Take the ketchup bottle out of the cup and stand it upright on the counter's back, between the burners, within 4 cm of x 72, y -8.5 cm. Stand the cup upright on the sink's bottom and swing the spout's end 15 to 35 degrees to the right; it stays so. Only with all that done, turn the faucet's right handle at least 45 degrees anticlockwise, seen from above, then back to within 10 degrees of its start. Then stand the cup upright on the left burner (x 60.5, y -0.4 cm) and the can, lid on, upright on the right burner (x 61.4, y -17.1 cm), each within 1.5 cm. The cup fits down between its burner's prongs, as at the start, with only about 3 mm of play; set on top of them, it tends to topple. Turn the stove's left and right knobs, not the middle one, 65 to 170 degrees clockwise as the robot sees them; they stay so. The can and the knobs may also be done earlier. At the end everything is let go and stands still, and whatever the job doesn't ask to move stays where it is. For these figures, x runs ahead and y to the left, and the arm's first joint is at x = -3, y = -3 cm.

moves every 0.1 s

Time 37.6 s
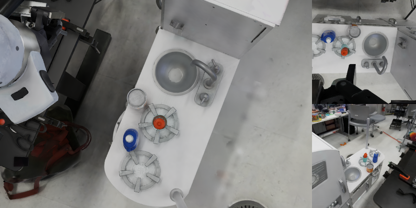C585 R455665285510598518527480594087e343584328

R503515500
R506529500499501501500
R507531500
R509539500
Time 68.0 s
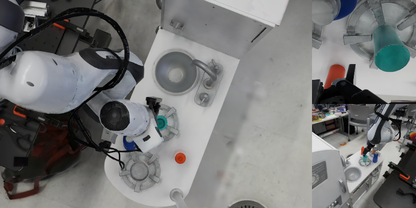C585 R501801263528596500520494598087e424650285

R495486507499495498500
R497486506499495498500
R498486505498495498500
R498487505499495498500
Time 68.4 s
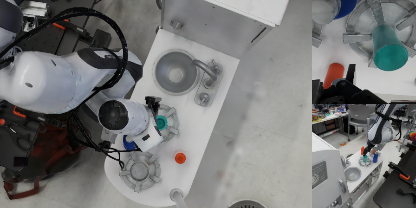C585 R501800263529596500519495598087e424649284

R496489505499497498500
R495493504
R495497502
R497500501
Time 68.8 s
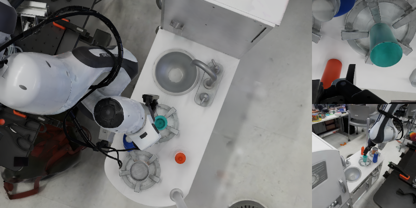C585 R499798264531595500516495599087e423647283

hold
R502502500
R503502500
R502502499
R502502499
R502502499
R502502499
R502502499
R502502499
R505511499
R508520498
R512531498500500500491
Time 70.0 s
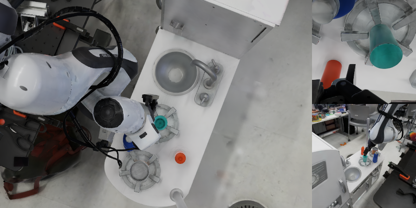C585 R500799264531595500516495599086e423648283

R514538498500500500491
R515540498500499501490
R515539498
R512529498499499501494
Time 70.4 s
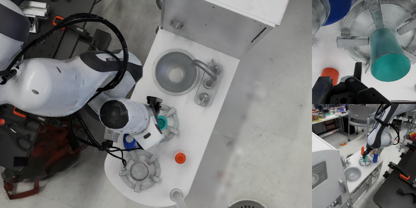C585 R503808264532595500517495598074e425657283

R508520498
R505512498500499502494
R503507498
R502505498500499502494
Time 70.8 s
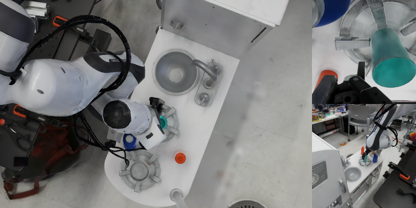C585 R504811264532595499517495598067e425661284

R501505499
R500505500500499502460
R500504501500500501460
R500503501500500501460
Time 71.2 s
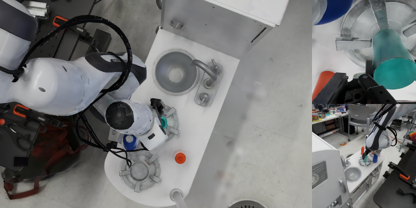C585 R504812264531595500515495599050e426662285

R500501501501501500460
R499501501501501500460
R499501501501501500460
R499501501
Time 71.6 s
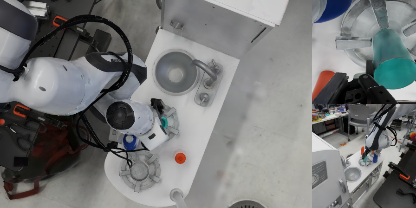C585 R505812264530595500516495599050e426662285

R499501501
R499501501
R499501501
R497492502
R496483502
R495475502
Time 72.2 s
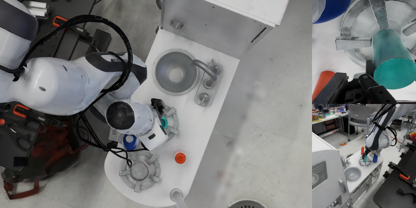C585 R505812264530595500516495599050e426661285

R495467502
R495468502
R495472502
R494478503
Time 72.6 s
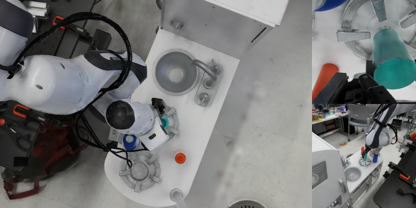C585 R505808263531595499516495599050e426658285

R493483503
R493486503
R494486502
R495487502
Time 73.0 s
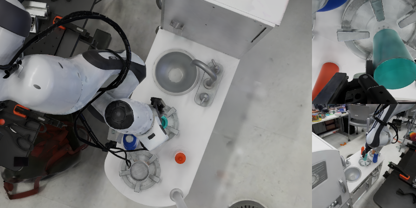C585 R504806264531595500516495599050e425656285

R496490502
R497494502
R498499501
hold
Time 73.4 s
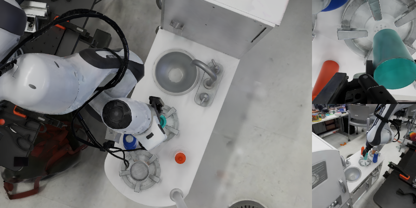C585 R503803264530595500516494598050e425652284

R501503500
R502503499
R503502498
R503502498
R503502498
R503502498
R503502498
R503502498
R507497512
R510492525
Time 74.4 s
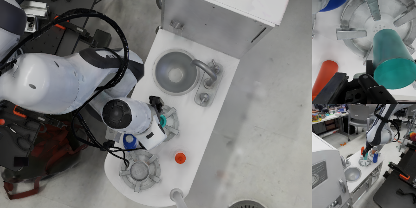C585 R504803265530595501516494599050e425652285

R514493538
R516494546498501500490
R514494546498502500490
R512502542497503500490
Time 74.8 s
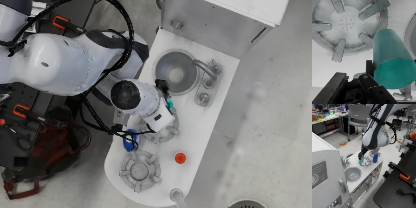C585 R509803279531595502513493599050e429652292

R510510538497503500490
R508516532497504500490
R509523530497504500490
R512528529497504499490
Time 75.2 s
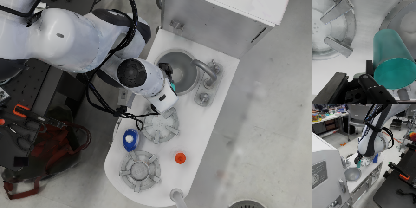C585 R511806291529596502513494599050e433655301

R514530527497504499490
R516531528497504498490
R518532529497504498490
R518531528497503498490
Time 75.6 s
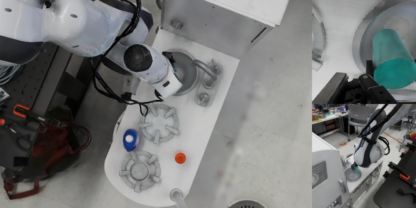C585 R514815302529596501513495599050e436663309

R515522518497503498490
R513522512497503498490
R511521507498504498490
R510521506498504498490
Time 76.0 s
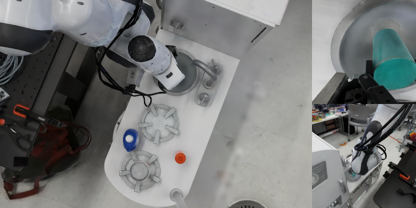C585 R516821307529596500513496599050e436670315

R508520506498503499490
R508517506498503499490
R507515504498503499490
R506513502499503499490
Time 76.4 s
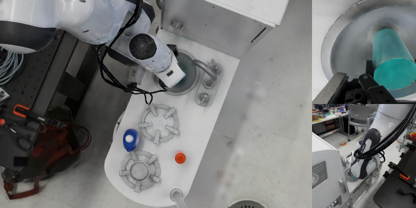C585 R517826309530595499513496599050e436676317

R504513501499503499490
R503512499499503500490
R503512499499503500490
R503509500
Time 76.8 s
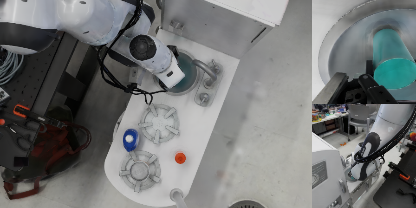C585 R517829309531595499514497599050e436679318

R503507501
R503504501
R502503501
R502502501499502501525
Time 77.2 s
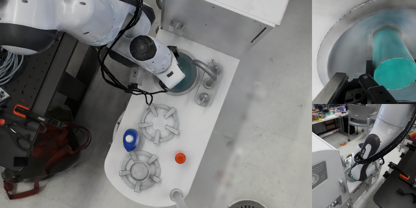C585 R518830309531595499514497599050e435680318

R501502501499502501525
R501501502500502500525
R500501502500502500517
R500501500500501500508
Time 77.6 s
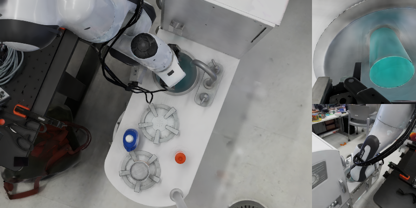C585 R518830309531595498516497599075e436681320

hold
hold
hold
hold
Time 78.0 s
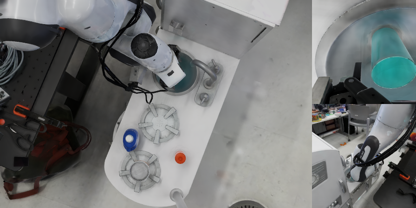C585 R518830309531595498516497599075e436681320

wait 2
R497484501500500500507
R495469502500500500507
R499451501502499500510
R501436500503498500505
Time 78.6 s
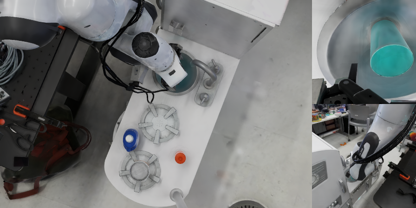C585 R520825309531595498516497599085e436676319

R514428497506496500500
R524426494508493501500
R524436490509491501500
R521446486508491501500
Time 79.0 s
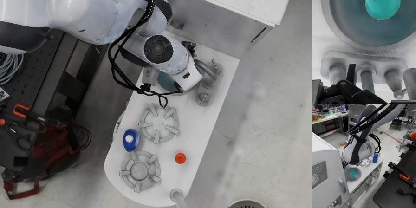C585 R530806306532594505514490598087e436664313

R506467482505492501500
R494484480503493501500
R487495480501494501500
R484500480500495500500
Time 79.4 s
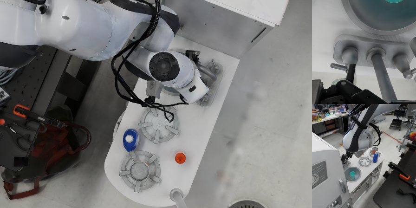C585 R531801299531595509512487598087e435659306

R476499491500496500500
R469498501500496500500
R463495509498494499500
R458490512496492498500
